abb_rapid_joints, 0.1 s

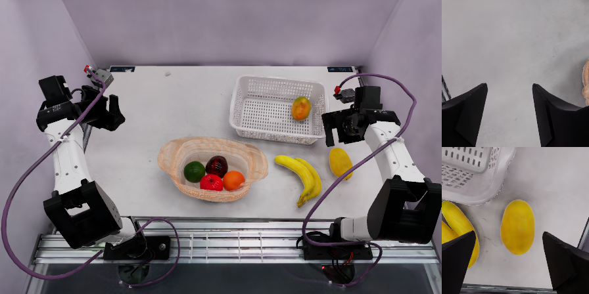R joints -7 77 61 -42 -5 -16, 312 -339 141, 53 0 -85, 16 -98 9, 82. L joints 26 77 74 -45 38 35, 340 369 240, 74 -34 -59, -41 -91 0, 59. Camera -204 30 933, 52 2 -85, 0 -100 -2
T_ROB_R: MoveAbsJ [-7.0,77.0,60.9,-42.0,-4.6,-15.7], vmax, fine, tool0;
T_ROB_R: g_MoveTo 82.4;
T_ROB_L: MoveAbsJ [25.7,77.3,74.2,-45.3,38.5,34.6], vmax, fine, tool0;
T_ROB_L: g_MoveTo 58.8;

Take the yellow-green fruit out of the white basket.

T_ROB_R: MoveAbsJ [-3.0,87.1,77.2,-53.8,-3.0,-6.4], vmax, fine, tool0;
T_ROB_R: g_MoveTo 83.7;
T_ROB_L: g_MoveTo 58.9;
